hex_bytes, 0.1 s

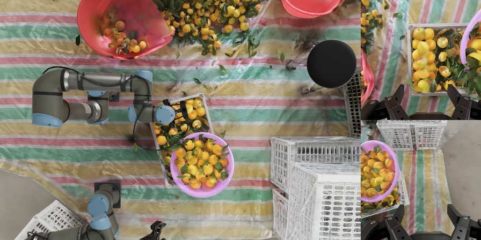R -73 1371 -587, 46 89 -3, -1 -3 -100, 88. L -46 1503 -13, 7 100 0, 25 -1 -97, 88. Camera 1990, 0 100 -3, 100 0 0

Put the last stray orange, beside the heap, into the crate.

8008008008008008000007ED7FE7EE80080080000F
